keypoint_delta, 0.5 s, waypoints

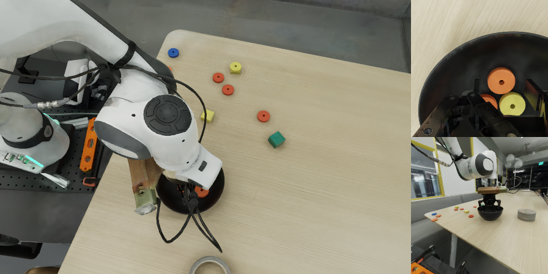R -53 702 225, 0 100 0, -27 0 96, 56. Camera 731, 0 89 46, 100 0 0

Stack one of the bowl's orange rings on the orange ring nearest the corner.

R496511499501500497499500506
